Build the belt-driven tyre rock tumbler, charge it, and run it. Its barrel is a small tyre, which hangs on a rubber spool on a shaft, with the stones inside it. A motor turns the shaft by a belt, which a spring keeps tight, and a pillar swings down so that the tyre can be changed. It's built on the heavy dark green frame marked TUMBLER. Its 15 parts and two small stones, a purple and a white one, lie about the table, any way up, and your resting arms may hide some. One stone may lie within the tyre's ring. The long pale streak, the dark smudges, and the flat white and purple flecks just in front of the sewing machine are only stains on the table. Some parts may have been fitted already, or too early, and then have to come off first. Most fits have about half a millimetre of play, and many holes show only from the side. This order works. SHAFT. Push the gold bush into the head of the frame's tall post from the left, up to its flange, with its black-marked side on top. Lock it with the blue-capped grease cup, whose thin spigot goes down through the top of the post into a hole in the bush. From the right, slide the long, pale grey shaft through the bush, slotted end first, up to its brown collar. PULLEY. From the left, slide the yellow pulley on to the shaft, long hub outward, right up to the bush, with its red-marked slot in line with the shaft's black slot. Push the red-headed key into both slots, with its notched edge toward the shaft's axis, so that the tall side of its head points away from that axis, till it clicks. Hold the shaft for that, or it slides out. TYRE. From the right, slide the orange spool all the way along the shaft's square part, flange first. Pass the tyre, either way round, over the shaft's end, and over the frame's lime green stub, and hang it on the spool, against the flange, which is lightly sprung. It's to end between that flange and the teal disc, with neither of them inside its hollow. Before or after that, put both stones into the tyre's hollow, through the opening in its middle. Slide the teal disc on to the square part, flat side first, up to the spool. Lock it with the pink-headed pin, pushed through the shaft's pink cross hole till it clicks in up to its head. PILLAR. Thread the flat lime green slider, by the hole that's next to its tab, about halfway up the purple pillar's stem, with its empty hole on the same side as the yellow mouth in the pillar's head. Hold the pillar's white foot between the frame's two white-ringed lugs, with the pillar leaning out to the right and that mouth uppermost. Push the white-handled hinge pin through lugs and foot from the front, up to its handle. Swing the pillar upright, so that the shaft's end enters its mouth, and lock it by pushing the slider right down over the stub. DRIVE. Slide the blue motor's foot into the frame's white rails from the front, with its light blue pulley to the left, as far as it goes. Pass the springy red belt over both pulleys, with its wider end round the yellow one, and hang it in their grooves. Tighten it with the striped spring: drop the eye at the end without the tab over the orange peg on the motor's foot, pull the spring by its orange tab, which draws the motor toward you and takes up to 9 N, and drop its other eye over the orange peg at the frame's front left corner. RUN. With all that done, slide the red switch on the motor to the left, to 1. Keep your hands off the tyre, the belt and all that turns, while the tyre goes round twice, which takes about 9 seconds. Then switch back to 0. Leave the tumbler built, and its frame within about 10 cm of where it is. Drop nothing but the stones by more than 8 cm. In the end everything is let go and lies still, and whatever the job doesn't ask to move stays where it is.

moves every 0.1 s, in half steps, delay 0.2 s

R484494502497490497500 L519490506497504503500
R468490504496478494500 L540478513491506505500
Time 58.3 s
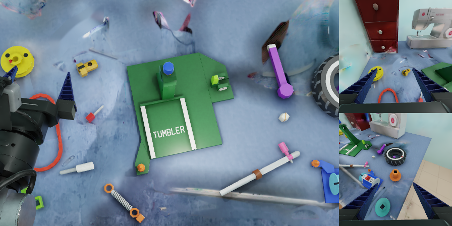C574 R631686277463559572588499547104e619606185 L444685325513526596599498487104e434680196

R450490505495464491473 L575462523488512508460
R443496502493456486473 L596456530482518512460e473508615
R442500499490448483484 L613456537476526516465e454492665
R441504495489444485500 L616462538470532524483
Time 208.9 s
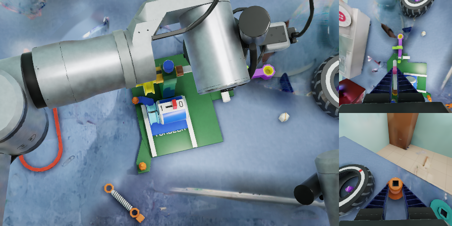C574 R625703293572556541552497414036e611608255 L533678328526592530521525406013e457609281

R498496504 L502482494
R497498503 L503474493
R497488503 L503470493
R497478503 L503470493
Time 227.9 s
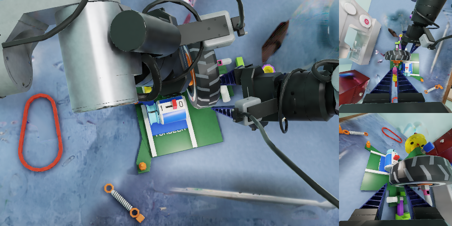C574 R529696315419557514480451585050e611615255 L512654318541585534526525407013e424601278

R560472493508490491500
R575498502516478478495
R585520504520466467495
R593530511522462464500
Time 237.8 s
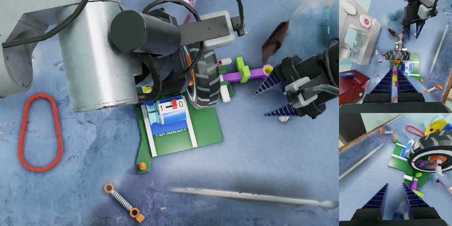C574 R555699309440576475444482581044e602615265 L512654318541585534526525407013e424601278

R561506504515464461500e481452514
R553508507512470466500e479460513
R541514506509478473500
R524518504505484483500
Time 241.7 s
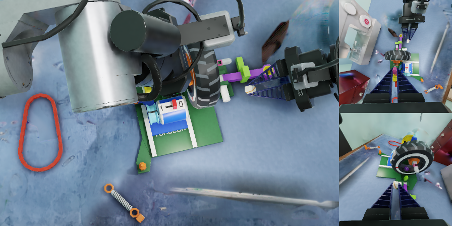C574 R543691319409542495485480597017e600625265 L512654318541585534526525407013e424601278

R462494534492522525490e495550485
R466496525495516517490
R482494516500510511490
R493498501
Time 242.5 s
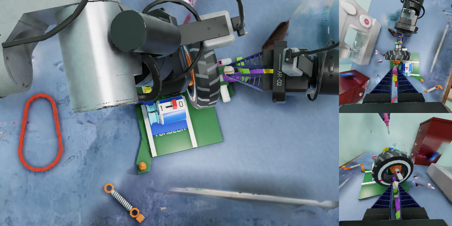C574 R534690326403523510507486599016e599636263 L512654318541585534526525407013e424601278

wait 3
R479506504
R460514507497500501490
R446516505
R447518506
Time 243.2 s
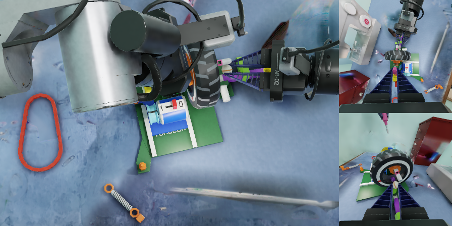C574 R530691327403522510507486599016e598637264 L512654318541585534526525407013e424601278

R454516502
R457514499
R477508499
R493502497
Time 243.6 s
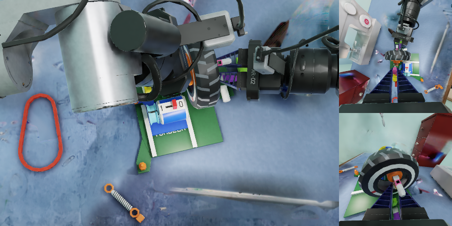C574 R521694329403522510507486599016e594639265 L512654318541585534526525407013e424601278

hold
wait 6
R500502500500500500514
R500500500500500500507
R500500500500500500505
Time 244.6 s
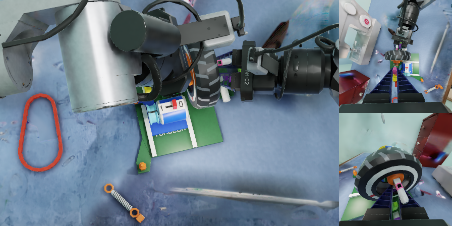C574 R520694328403522510507486599018e594639266 L512654318541585534526525407013e424601278

hold
hold
hold
hold
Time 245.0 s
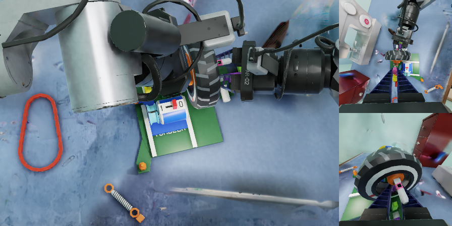C574 R520694328403522510507486599024e594639265 L512654318541585534526525407013e424601278

R522494499
R545486495
R571482497
R579478494
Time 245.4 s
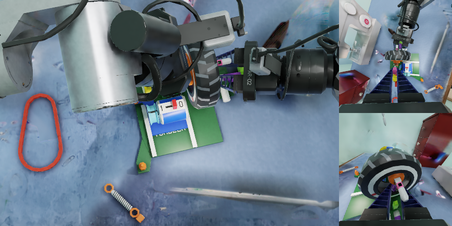C574 R524693328403522509506486599024e595638265 L512654318541585534526525407013e424601278

R579492473509488489500
R574508449518476479500
R566524430522462473540
R560532419524454469540
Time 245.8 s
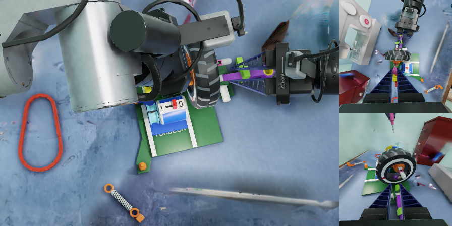C574 R540692321404529502496480598024e599634263 L512654318541585534526525407013e424601278

R564534421524450469540
R567532418523448471534
R575530421521446472522
R581526421518444473509
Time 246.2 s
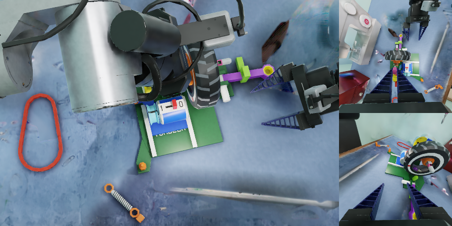C574 R554699304418552477456469584081e603627262 L512654318541585534526525407013e424601278

R588522426515444474500
R594518427515442476500
R603512431511442479500
R607508432507440479500
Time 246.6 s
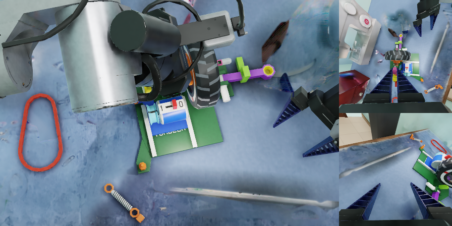C574 R573705288445571455420472553090e606620261 L512654318541585534526525407013e424601278

R612502437502440479500
R613496439502440481500
R616490443499442482500
R617486443495442481500
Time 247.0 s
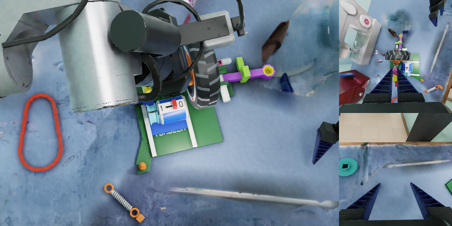C574 R598706275481579441402485512090e609614258 L512654318541585534526525407013e424601278

R602488450494450484500
R586492456492456488500
R562500467492470492500
R539506475495482496500
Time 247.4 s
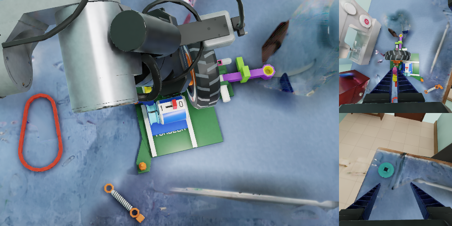C574 R620704265514576437403496475090e612610254 L512654318541585534526525407013e424601278

R520504484499492497500
R504502491
Re495494507
Re495494507
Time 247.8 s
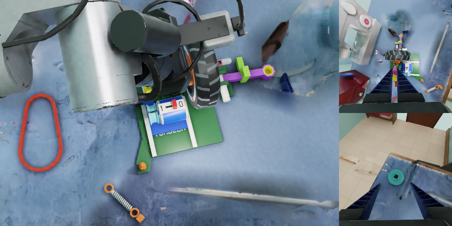C574 R625704262520575437406498467090e613609252 L512654318541585534526525407013e424601278

hold
hold
hold
hold
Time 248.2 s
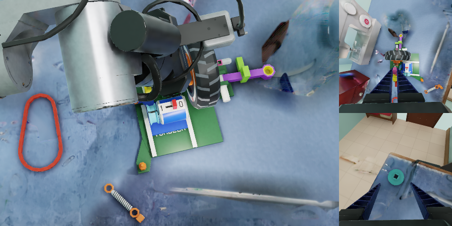C574 R625704262520575437406498467090e613608253 L512654318541585534526525407013e424601278

hold
hold
R502516490500496500500
R505532478500492500500
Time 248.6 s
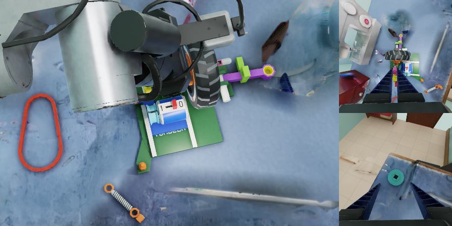C574 R625704262520575437406498467090e613608252 L512654318541585534526525407013e424601278

R509538469
R511534470
R509524478
R505516487
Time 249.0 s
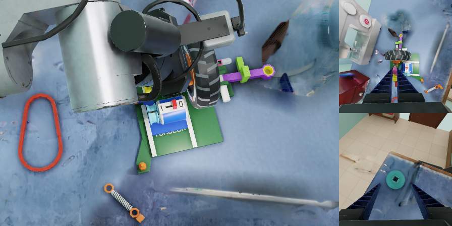C574 R626711257522575438407498463090e614610252 L512654318541585534526525407013e424601278

R503512493
R505510493
R507510494
R505510493
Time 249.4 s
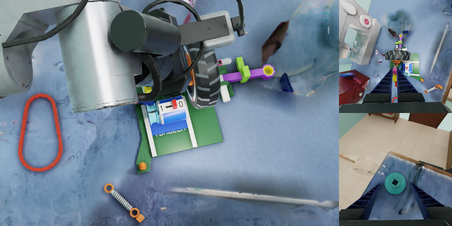C574 R626714255522575438407497464090e614611251 L512654318541585534526525407013e424601278

R504506495500500500460
R503504497500500500460
R499504497500502500460
R497504497500502500460
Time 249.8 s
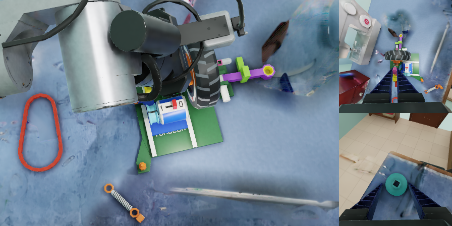C574 R627714255523575438407498463063e614611251 L512654318541585534526525407013e424601278

R497504497499500502460
R497504497499500502460
R497504497
R497504497
